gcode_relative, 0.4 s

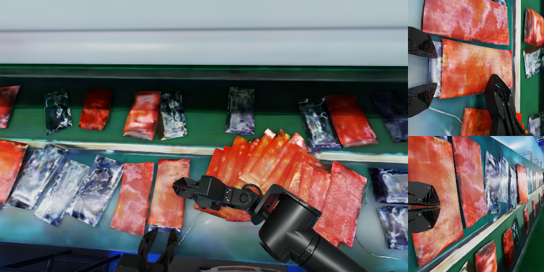R 231 186 29, 18 85 -49, 98 -21 0, 0. L 96 208 16, 68 -2 -74, -2 -100 1, 40. Camera 153 53 645, 38 8 -92, 6 -100 -6

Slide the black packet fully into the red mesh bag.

T2 G91 G1 X7.6 Y0.4 Z0.0 A0.0 B0.0 C0.0 S39.7
